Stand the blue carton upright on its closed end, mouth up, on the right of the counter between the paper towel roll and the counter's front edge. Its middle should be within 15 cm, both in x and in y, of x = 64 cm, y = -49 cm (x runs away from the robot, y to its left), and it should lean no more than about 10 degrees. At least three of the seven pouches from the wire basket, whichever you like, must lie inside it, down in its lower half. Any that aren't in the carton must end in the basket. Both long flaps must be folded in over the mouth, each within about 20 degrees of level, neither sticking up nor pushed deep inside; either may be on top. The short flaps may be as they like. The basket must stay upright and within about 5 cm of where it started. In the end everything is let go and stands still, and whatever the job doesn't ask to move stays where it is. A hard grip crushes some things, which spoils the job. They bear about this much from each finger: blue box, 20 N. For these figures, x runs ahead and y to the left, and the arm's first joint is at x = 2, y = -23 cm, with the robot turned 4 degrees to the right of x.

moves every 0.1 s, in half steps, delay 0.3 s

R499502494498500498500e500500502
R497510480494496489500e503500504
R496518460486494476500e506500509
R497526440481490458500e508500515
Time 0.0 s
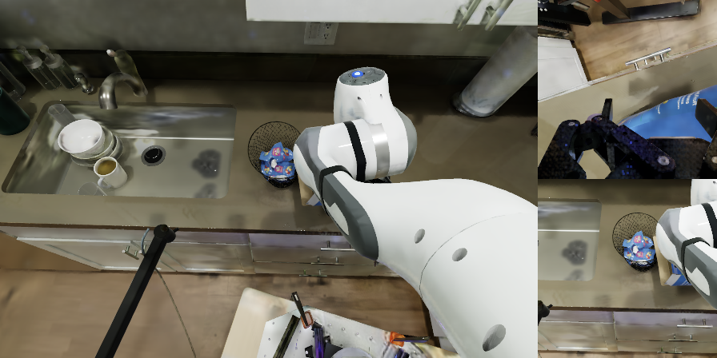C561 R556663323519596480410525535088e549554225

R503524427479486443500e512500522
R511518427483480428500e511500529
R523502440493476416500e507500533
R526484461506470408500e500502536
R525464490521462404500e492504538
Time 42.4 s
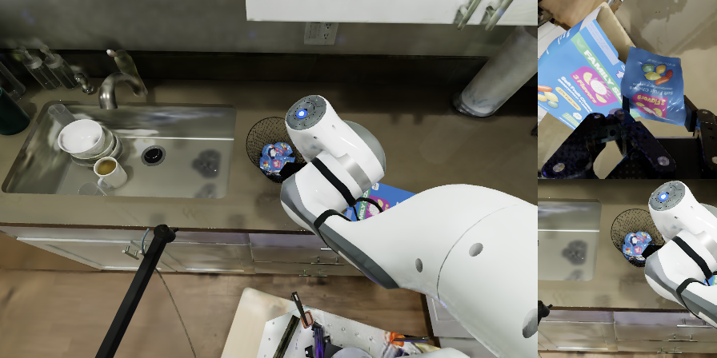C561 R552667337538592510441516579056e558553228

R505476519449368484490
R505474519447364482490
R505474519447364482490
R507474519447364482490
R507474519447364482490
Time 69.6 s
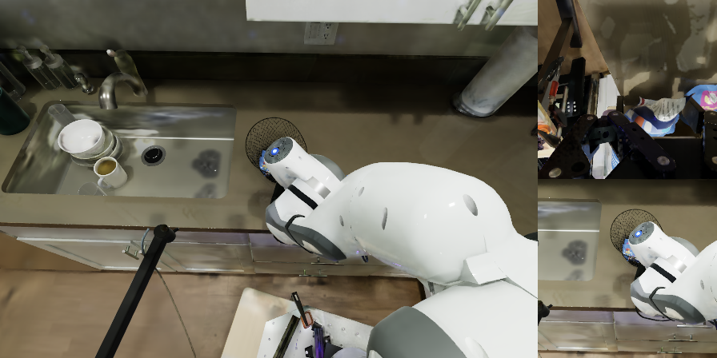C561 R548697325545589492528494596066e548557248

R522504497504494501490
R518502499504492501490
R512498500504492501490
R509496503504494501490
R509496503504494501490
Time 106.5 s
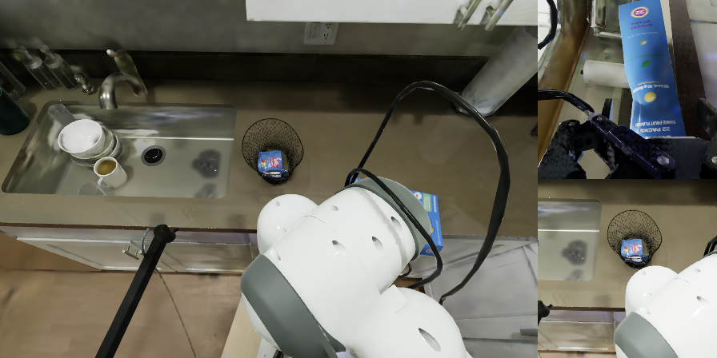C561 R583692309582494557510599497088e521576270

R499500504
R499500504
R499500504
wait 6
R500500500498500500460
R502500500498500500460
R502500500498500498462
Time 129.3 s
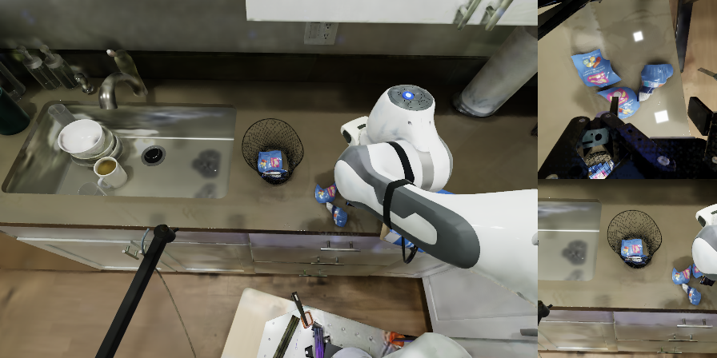C561 R558671334500600500470500405076e574555226

R505522517500494498500
R508542535499488496500
R513562555499482494500
R514574573501480492500
R515578583500478490500
R516580589500478488500
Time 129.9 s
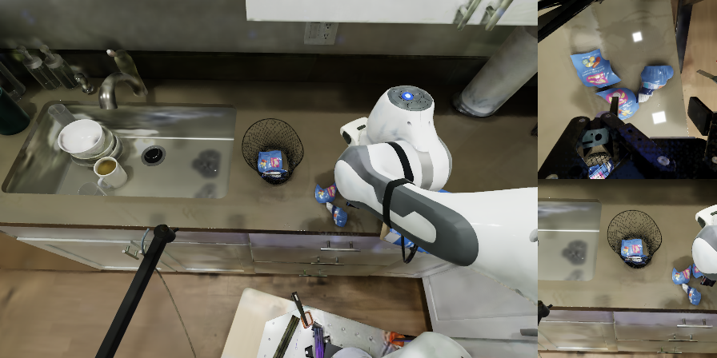C561 R559674335500600499474499403076e571555230

R519580584500478488500
R521578580502478489500
R520578564502478489500
R520574549503480491500
R514556536503486493500
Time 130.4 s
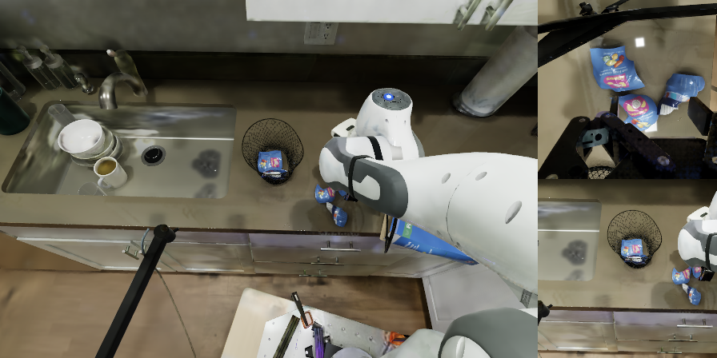C561 R560686345503600498488499401076e558556245

R511552529504492497500
R510546523
R511544519
R513538516
R511536517
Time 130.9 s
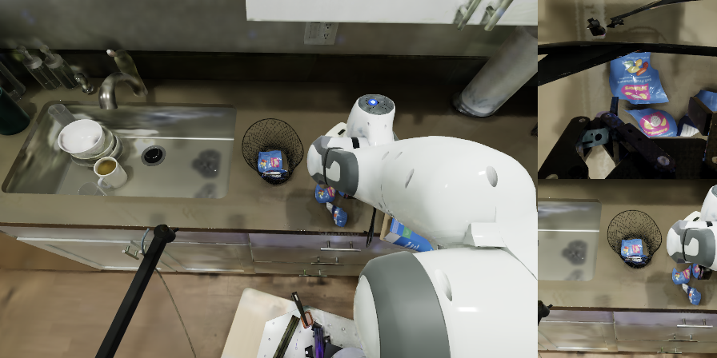C561 R561694349507600498497498400076e547559254

R510534515
R508532515
R510534515
R510534515
R510534515
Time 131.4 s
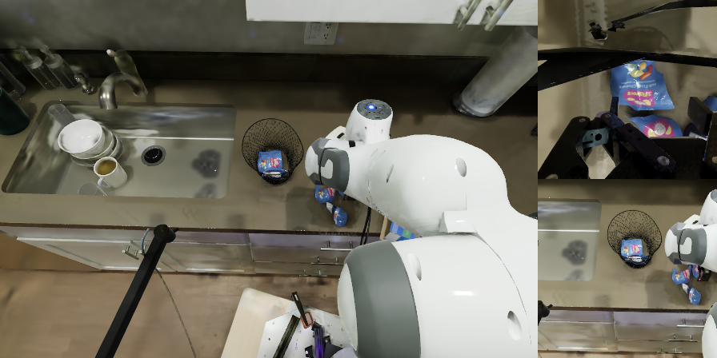C561 R562698349507600498498498400076e545561257

R510528515
R508524513
R508520513
R508518513
R508518513
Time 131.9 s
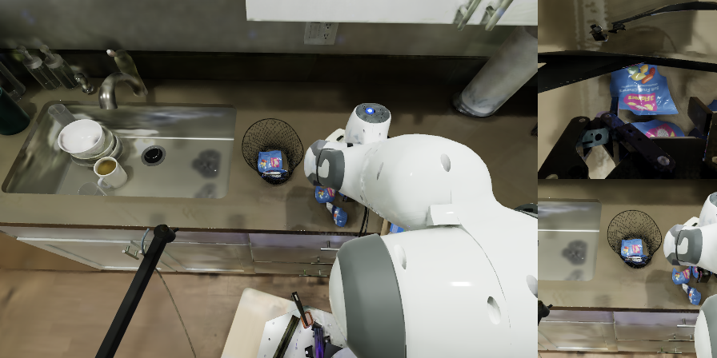C561 R562700349507600498498498400076e544562259

R508518513
R508516511
R507512507
R503506506
hold
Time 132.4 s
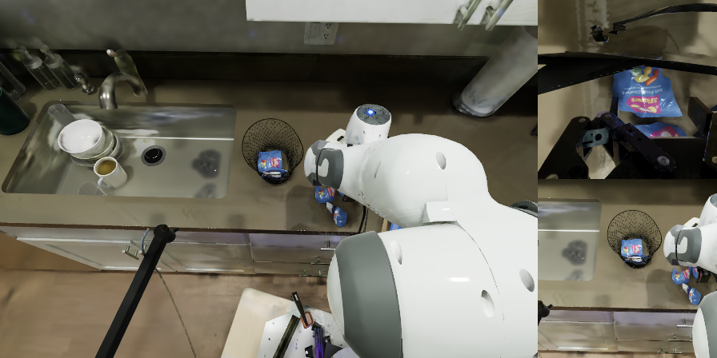C561 R563702350507600500497500400076e543562260

hold
hold
hold
hold
hold
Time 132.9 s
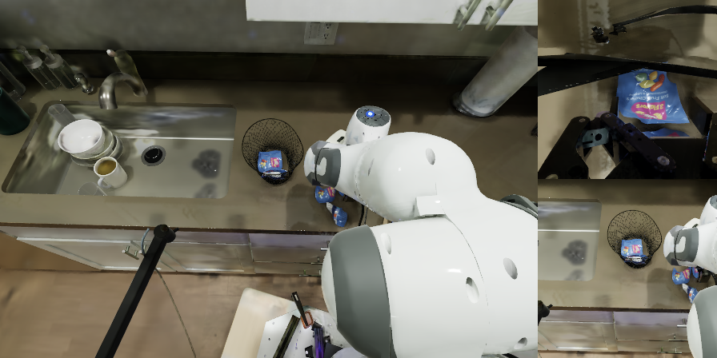C561 R563703351507600500497500400076e543563262

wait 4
R499498496498500500468
R499498496498500500468
R499498496498500500471
R499500496498500500481
R501504494498500498487
R501504494498500498487
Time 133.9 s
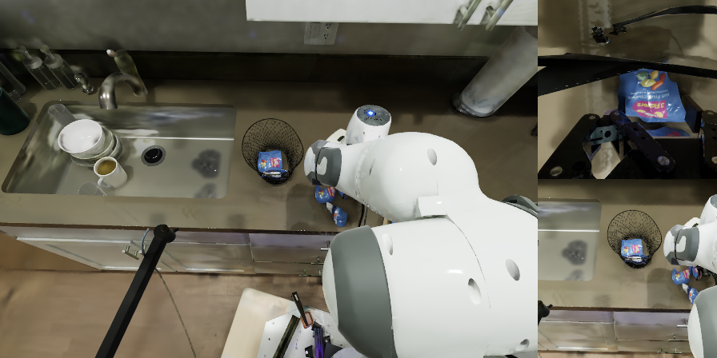C561 R563702352507600500497501400060e543563261

R501504496498500498487
R501504496
R501504496
R501504496
R501504496
R501504496
R501504496
R501504496
R501504496
R502504498
R502504498
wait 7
R502498500
R504492501
R509474505
R514460510
R510460513
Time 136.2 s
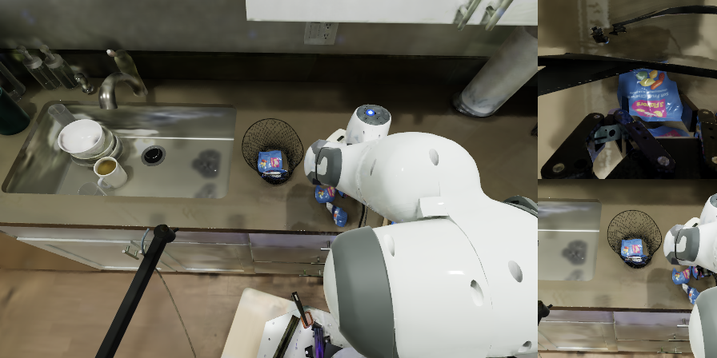C561 R563702351507600500498500400057e543563261

R502462516
R492474513507502505490
R488486512507502505490
R485492510507502505490
R485498508507502505490
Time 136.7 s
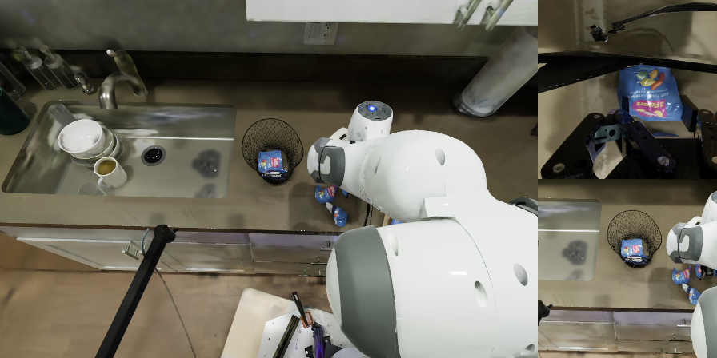C561 R565701350509600497498497400057e543563261

R483502509507502505490
R481506511507502505490
R482508515509502505490
R482506515509502505490
R482506515509502505490
R482506515509502505490
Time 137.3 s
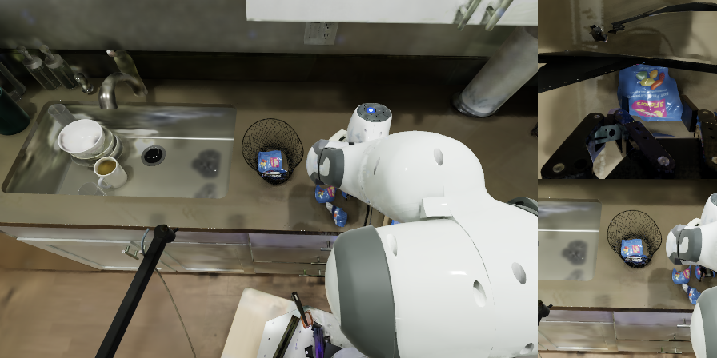C561 R565702349509600496498496400056e543563261

R482506515509502505490
R484506515509502505490
R484506515509502505490
R484506515509502505490
R488506512507500503490
R500500500500500500490
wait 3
R502492500
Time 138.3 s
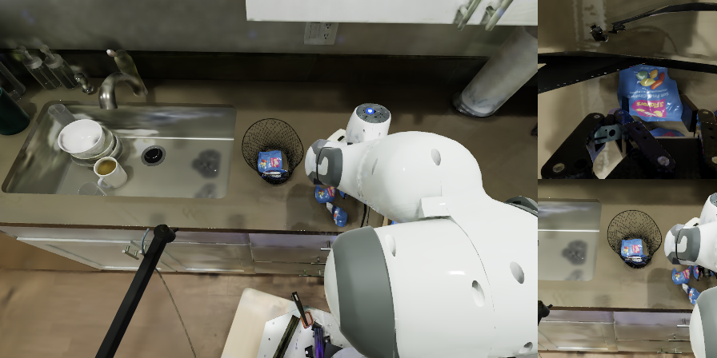C561 R563702350508600497497498400056e543563261

R502484500
R509462493503500493490
R518440487508498487490
R531422477515510481490
R535410468523522480490
R540408459529530481490
R541412451534532484490
R540416447536534486490
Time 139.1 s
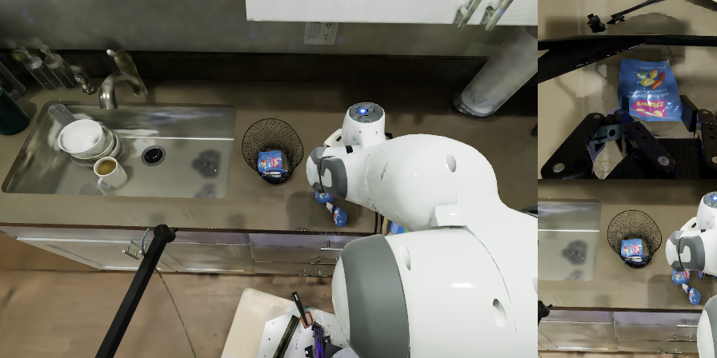C561 R569696349521598500495501400056e548560255

R544418444537534488490
R532434457527526494490
R518450473518516499490
R508464487511508502490
R507474493506504501490
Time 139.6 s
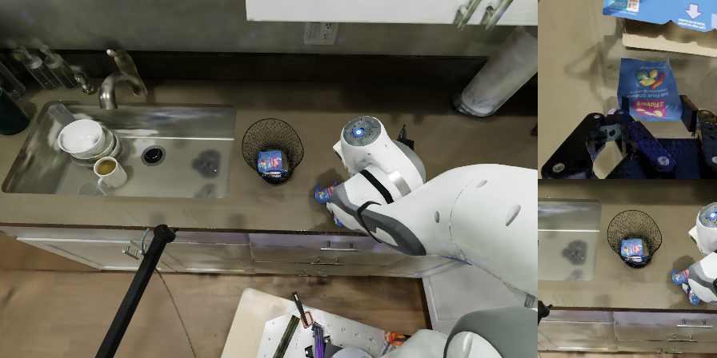C561 R577686342536593511479520404056e562555241

R510480496
R510480498
R510482498
R506486499
R504492499
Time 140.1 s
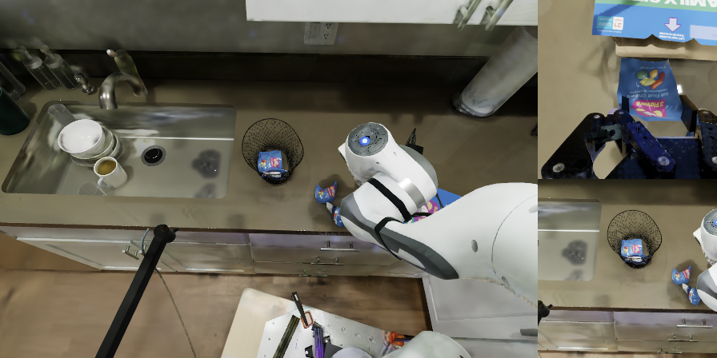C561 R578682339536592515475525406056e569555234

hold
hold
R500504500
hold
hold
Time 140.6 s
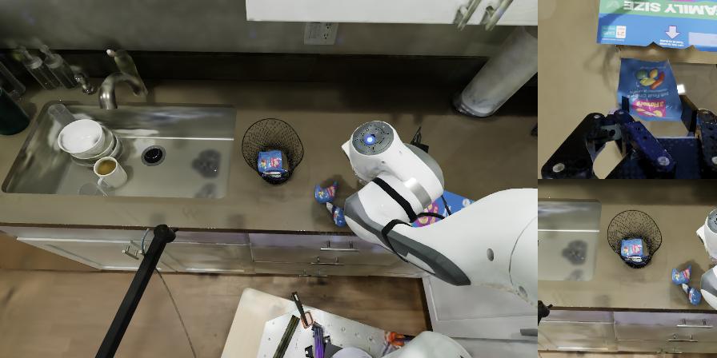C561 R579680339536592516474526407056e571555232

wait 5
R495522507498500500490
R488540512496500501490
R482558517494498503490
R477568522495500505490
R499562516495498505490
R522552513
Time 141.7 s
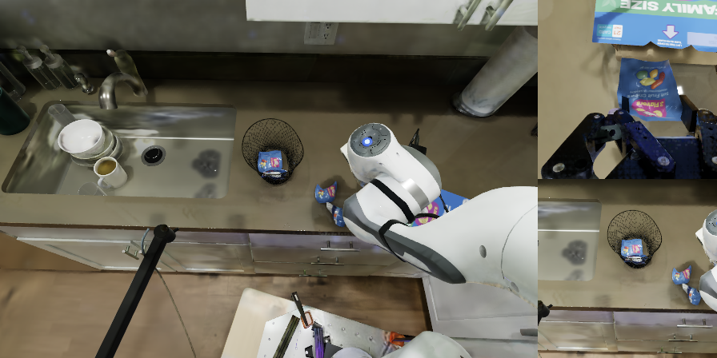C561 R579683339537592514475525406056e569555234

R540532508
R547516505
R547506505
R545500505
R535500507
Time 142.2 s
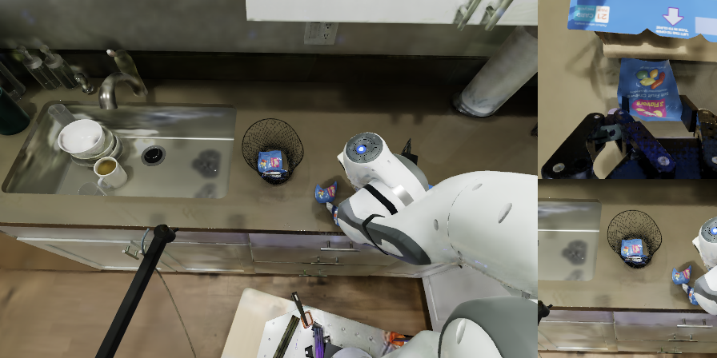C561 R581693338537592511474521406056e561556243

R530502507
R524504508
R522506509
R517506507
R518506509
